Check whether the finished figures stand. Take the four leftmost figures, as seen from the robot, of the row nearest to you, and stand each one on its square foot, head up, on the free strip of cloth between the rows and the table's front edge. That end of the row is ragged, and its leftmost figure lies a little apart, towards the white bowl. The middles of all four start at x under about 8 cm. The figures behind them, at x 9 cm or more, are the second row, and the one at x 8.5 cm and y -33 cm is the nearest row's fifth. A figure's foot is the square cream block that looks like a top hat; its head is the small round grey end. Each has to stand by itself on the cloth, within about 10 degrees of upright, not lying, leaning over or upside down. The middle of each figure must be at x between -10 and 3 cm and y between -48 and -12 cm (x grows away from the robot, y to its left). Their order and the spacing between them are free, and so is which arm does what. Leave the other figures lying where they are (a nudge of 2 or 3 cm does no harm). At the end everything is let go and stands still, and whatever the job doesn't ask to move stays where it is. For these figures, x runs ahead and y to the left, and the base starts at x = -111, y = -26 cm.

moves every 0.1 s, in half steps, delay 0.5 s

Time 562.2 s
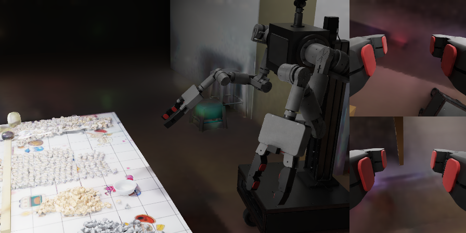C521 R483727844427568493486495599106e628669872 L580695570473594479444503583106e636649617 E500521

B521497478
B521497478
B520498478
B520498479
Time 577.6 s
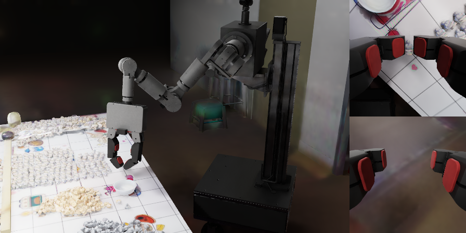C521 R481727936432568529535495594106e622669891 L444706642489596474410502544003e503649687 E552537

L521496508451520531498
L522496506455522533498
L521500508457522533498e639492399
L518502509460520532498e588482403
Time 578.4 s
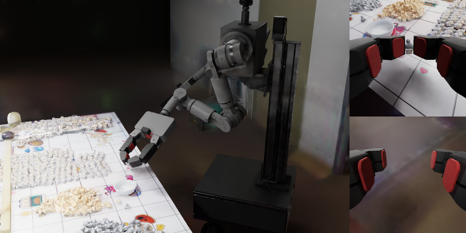C521 R482727936432568529535495593106e623669891 L448704645442543431425505566003e564670686 E552537

L501510505485508517498
L501504505494504510498
L500504504
L500502504
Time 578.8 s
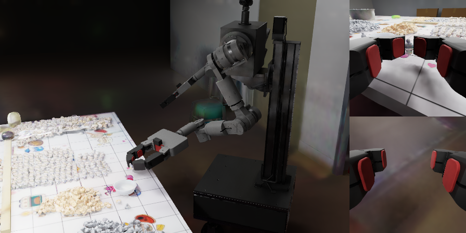C521 R481727936432568529535495594106e622669891 L451706646426513433434506575003e573668674 E552537

L500498504
L500498504
L500500504
L501500505
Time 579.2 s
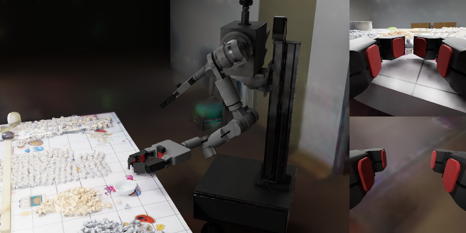C521 R481727936432568529535495594106e622669891 L451708646424503436436506576003e571669673 E552537

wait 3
L500502500
L500506500
L500506500
L500506500
L500508500
L500506500
L500506500
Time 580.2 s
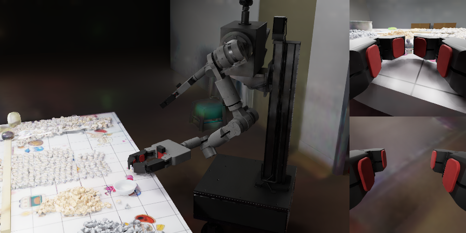C521 R481727936432568529535495594106e622669891 L451708647424503436436506576003e571669674 E552537

L500508500
L500506500
L500504500
L500500500
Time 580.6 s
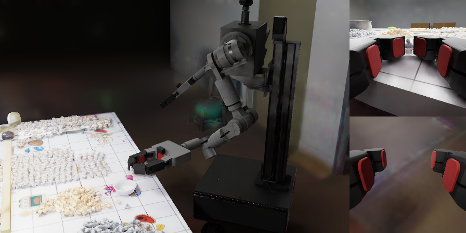C521 R481727936432568529535495594106e622669891 L451710647423503436436506577003e570669674 E552537

L500500500
hold
hold
L500500500500500500525
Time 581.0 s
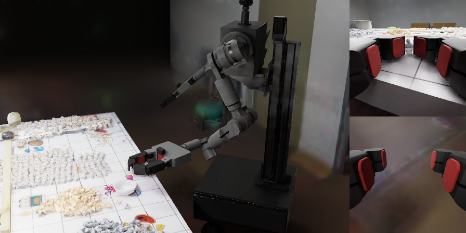C521 R481727936432568529535495594106e622669891 L451710647423502436436506577003e570669674 E552537

L500500500500500500525
L502498501500500500540
L502496501500500500536
L504494505500500500540
L509490508500500500533
L513482510500500500527
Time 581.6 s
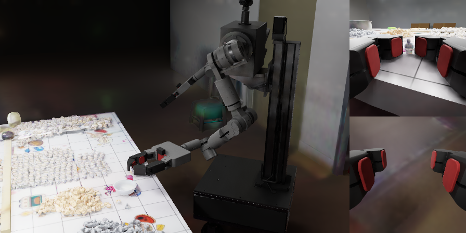C521 R481727936432568529535495594106e622669891 L451710647423502436436506576026e570669675 E552537

L513474513500500500530
L508466510504498498500
L502458504508496495500
L495456504517490494500
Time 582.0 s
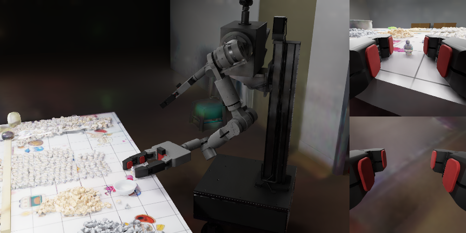C521 R481727936432568529535495594106e622669891 L452710647424503435436505576081e571669674 E552537

L491458507526484492500
L485462510534478490500
L478466510539474489500
L469474512547468488500
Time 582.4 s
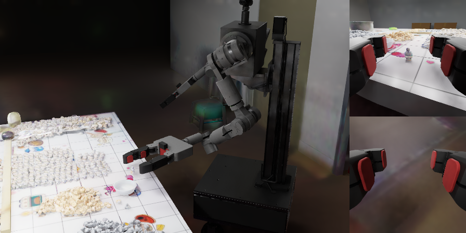C521 R481727936432568529535495594106e622669891 L454702649425505434434505575106e574668676 E552537

L464482513551464489500e338504606
L457490516556458492500e296478590
L453496516558454493500
L451504519559452496500
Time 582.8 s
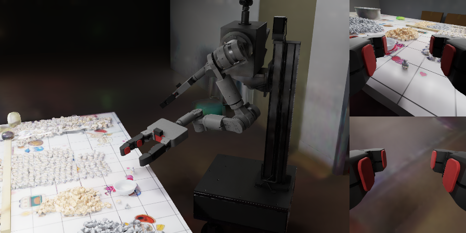C521 R481727936432568529535495594106e622669891 L451693650437527427423494564106e567669687 E552537

L450508517559450498500e316392522
L456514515559448498500e338386489
L458518512557446499500
L463520511555448502500
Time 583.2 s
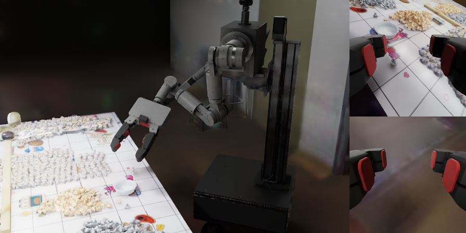C521 R481727935432568529535495594106e622669891 L443691651464561429407480531106e534664706 E552537

L470520508552450503500
L478520506545452503500
L484520504540458503500
L487516502534466502500
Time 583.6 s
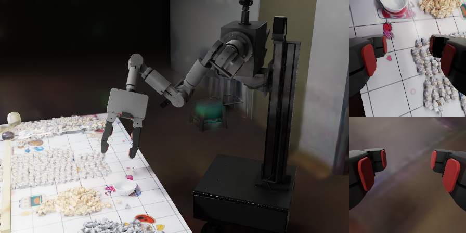C521 R482727936432568529535495593106e622669891 L434696654490587453403480484106e500642709 E552537

L493512500528470500500
L497508498518480501500
L498506499511488502500e499502467
L499502502506494501500e502506478
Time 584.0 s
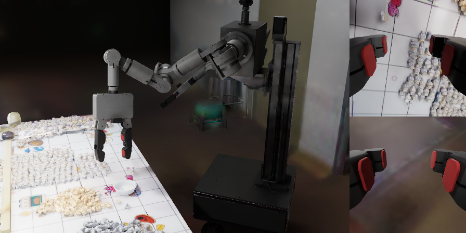C521 R482727936432568529535495593106e623669891 L430701656499599484416491446106e485625699 E552537

hold
hold
hold
hold
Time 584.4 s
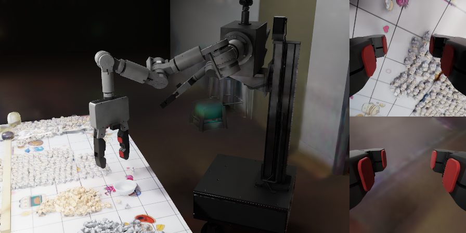C521 R481727936432568529535495594106e622669891 L429703655500600499426499432106e482619690 E552537

L519506511498510499500
L535512523498520499500
L533518522501516498500
L524518514501512498500
L512520507498506499500
L505522503
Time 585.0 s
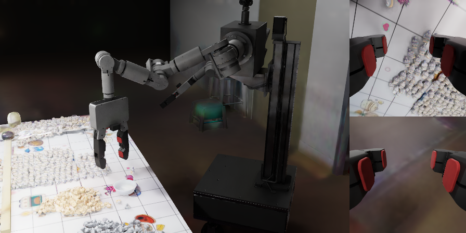C521 R481727936432568529535495594106e622669891 L430703656499600499425499433106e483621689 E552537

L507514504
L509504505
L517500510
L527500514
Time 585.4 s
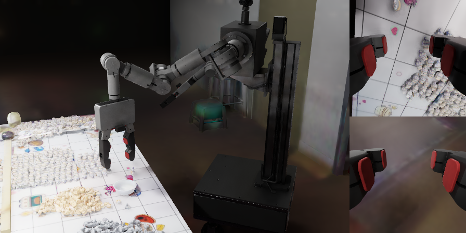C521 R481727936432568529535495594106e622669891 L436707659501600499419500441106e485627693 E552537

L532500517
L533500520
L529502517
L524502514
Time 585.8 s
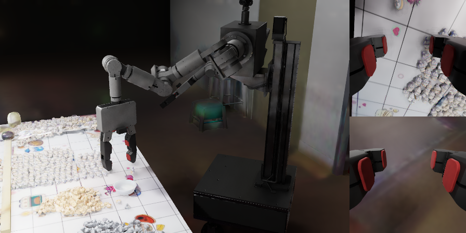C521 R481727936432568529535495594106e622669891 L437709661500600499419499441106e487630695 E552537

L514490508
L506482501
L495484492
L486488485
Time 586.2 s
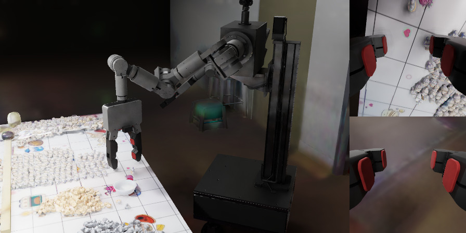C521 R481727936432568529535495594106e622669891 L443709664500600499420499441106e490633699 E552537

L478494478e483474490
L473500472e483472485
L484500481
L494498494
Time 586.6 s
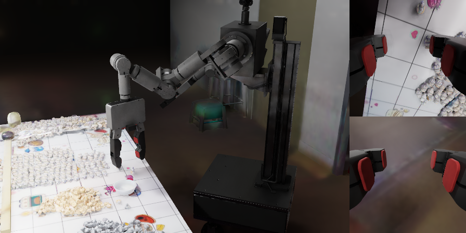C521 R481727936432568529535495594106e622669891 L446707665501600499420500441106e490633700 E552537

hold
hold
hold
hold
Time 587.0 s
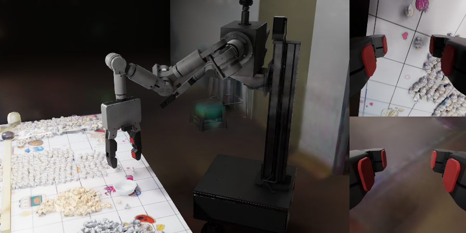C521 R481727936432568529535495594106e622669891 L441706659501600498420499441106e487629698 E552537

L496510495
L490520489502498501500
L487524487502498501479
L485524486502498501479
L488518488502498501482
L492514490500498500487
L496510495500498500494
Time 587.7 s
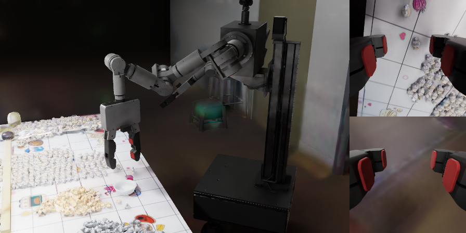C521 R481727936432568529535495594106e622669891 L440708659500600499419500441106e487629696 E552537

L500506500500500500477
L500504500500500500476
L500506500500500500482
L500506500500500500491
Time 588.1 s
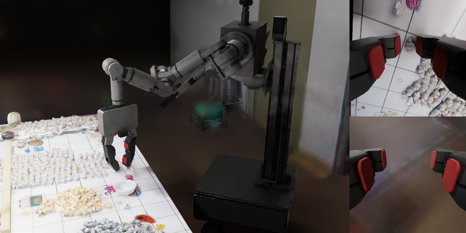C521 R481727936432568529535495594106e622669891 L437712657500600500420500440071e487629694 E552537

L500508500500500500488
L500506500
hold
L500490500
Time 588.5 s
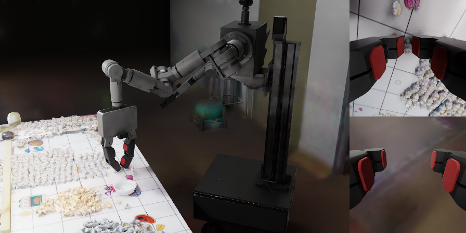C521 R481727936432568529535495594106e622669891 L437713656500600500420500439019e487630693 E552537

L500480500
L500470500
L500464500
L501478498
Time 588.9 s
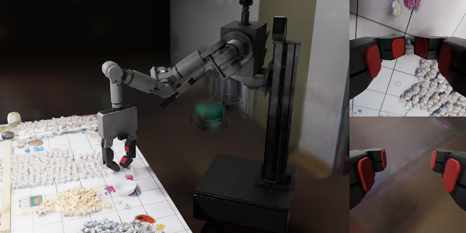C521 R481727936432568529535495594106e622669891 L437714656500600500420500439003e487630693 E552537

L500494500
hold
hold
L500498500496504500498
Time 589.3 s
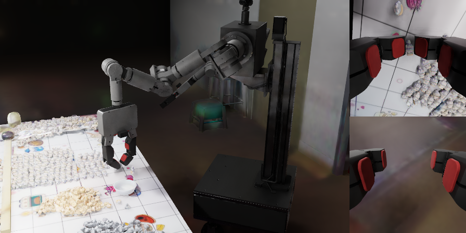C521 R481727936432568529535495594106e622669891 L438710657500600501421501439003e487628693 E552537

L500498500491510499498
L503496499479520499498
L504494500473528498498
L505492503466536498498
L506490501459542499498
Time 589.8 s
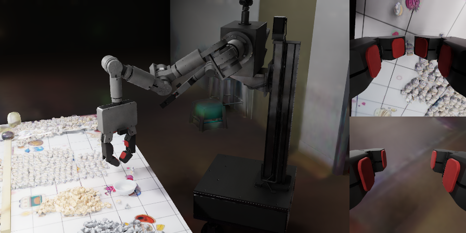C521 R481727936432568529535495594106e622669891 L437708656500600499420499440003e487628695 E552537

L514490504453548497498
L519488504447552498498
L526490507443552501498
L531492507441554502498
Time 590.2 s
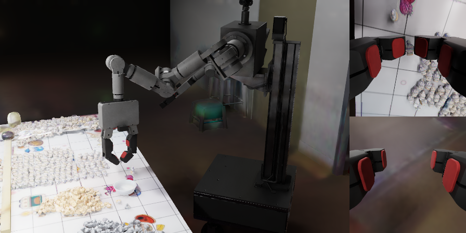C521 R481727935432568529535495594106e622669891 L437706656498598480410489458003e493635702 E552537

L538494507440552503498e648598449
L542494504439552505498e647584406
L545500503439548508498
L545502503440544511498
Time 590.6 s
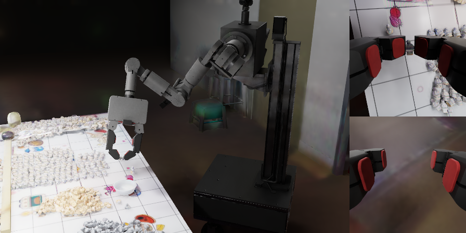C521 R481727936432568529535495594106e622669891 L440703657484583447402481501003e512652710 E552537

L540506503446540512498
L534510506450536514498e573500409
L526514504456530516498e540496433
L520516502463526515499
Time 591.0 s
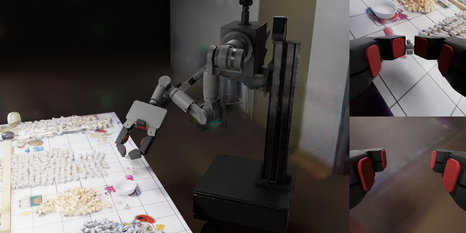C521 R482727936432568529535495593106e623669891 L447702660455552427412487545003e541669700 E552537

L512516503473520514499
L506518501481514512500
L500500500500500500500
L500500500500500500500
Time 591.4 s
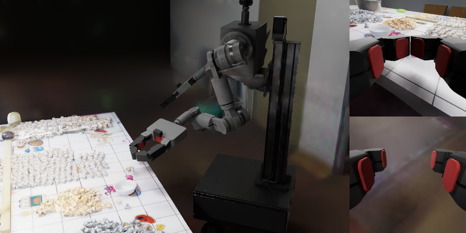C521 R482727936432568529535495593106e623669891 L455704661432518429428501569002e560672683 E552537

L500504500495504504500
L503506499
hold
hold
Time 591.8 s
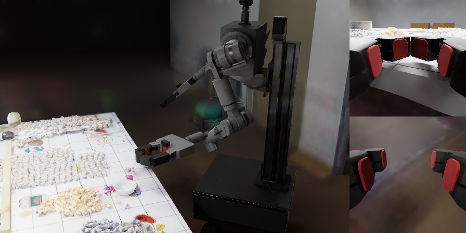C521 R481727936432568529535495594106e622669891 L456707661425505434434506575002e562671679 E552537

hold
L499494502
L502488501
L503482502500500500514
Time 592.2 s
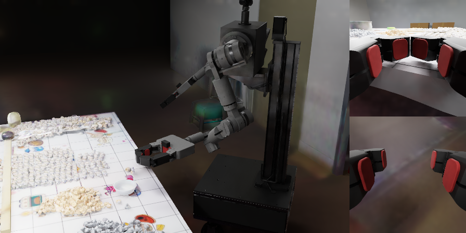C521 R481727936432568529535495594106e622669891 L456708662424503435435506576002e563671679 E552537

L504476505500500500508
L506472506500500500538
L506470506500500500537
L509470505500500500540
L508470507500500500540
L504464505505498499539
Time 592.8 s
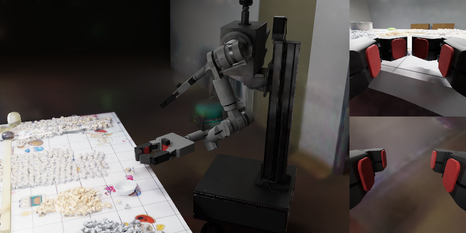C521 R481727936432568529535495594106e622669891 L457704662424503435435506576003e563671678 E552537

L503458502509494496540
L500458500517488494508
L498460499526486492513
L494466499536480491500
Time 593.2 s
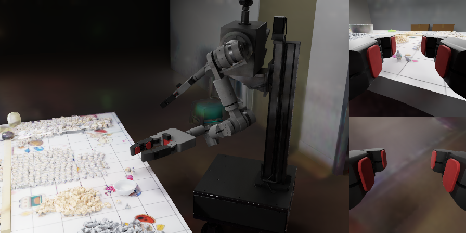C521 R481727936432568529535495594106e622669891 L458697663424503435435506576061e565671677 E552537

L491472495542472492500
L489482496549466492500
L484490495554464493500
L480502495557458495500e362468601
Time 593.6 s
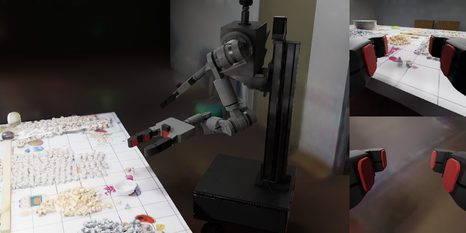C521 R481727936432568529535495594106e622669891 L458688663430514430430499571106e563671682 E552537

L478510494559452496500e341444586
L475516494559450498500
L475522494561446499500
L477528496560444501500
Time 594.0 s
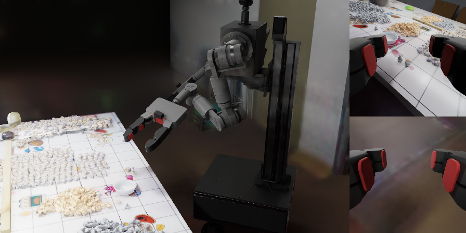C521 R481727936432568529535495594106e622669891 L456684661449544426414483548106e548669699 E552537

L478530498558444505500
L481530496554446504500
L483530497552446503500
L485526498545450503500
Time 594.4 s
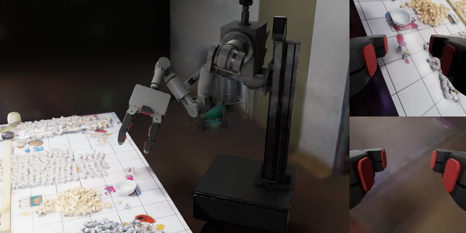C521 R481727936432568529535495594106e622669891 L453688658478576439403474502106e519657713 E552537

L489522498540454503500e448434462
L494518499533462503500e461446468
L493514500528468503500
L495510497520480502500
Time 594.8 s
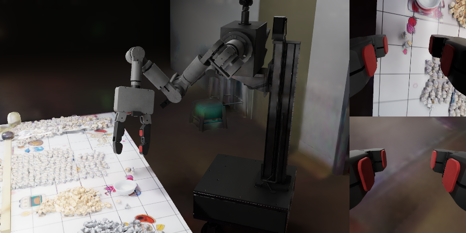C521 R482727936432568529535495593106e623669891 L450695657497595469414482453106e497639711 E552537

L496506500511488502500
L497502501504494500500
hold
hold
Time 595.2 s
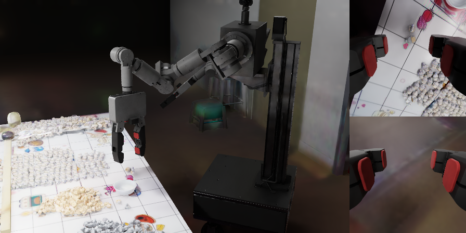C521 R482727936432568529535495593106e622669891 L448700656500600494432496427106e488628703 E552537

hold
hold
L502510513500492500500
L500520523500484500500
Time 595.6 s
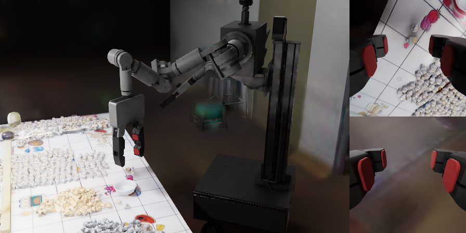C521 R481727936432568529535495594106e622669891 L448701656500600499437500423106e486626700 E552537

L500526528500486500500
L502532524500488500500
L501532514500494500500
L501528505
L502518504
L502512504
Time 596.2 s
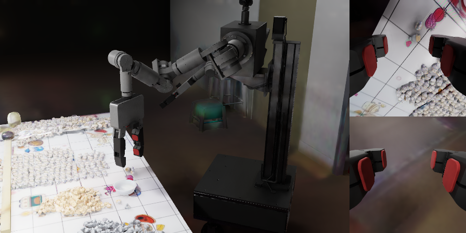C521 R481727936432568529535495594106e622669891 L448704660500600500443500418106e488627702 E552537

L506506513
L510502518
L514500523
L517500526
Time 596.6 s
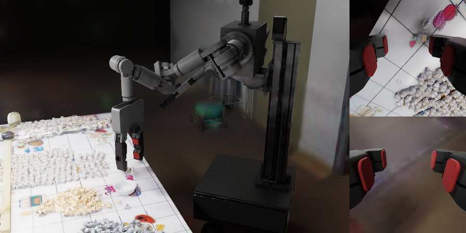C521 R481727936432568529535495594106e622669891 L449710661500600499445500416106e490630706 E552537

L513500524
L513500522
L509490512
L502480504
